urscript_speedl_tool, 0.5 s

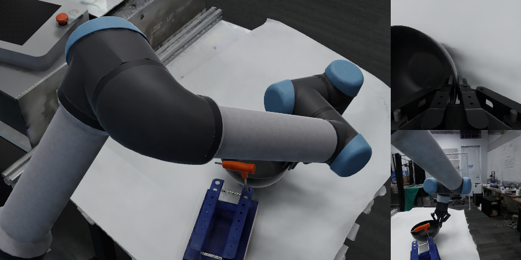R 221 930 785, -24 97 6, 93 25 -28, 5. Camera 999, 0 72 69, 100 0 0

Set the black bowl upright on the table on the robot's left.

speedl(in_tool([0.045, -0.222, 0.029, 0.00, 0.00, 0.00]), a=5)
rq_move(254)
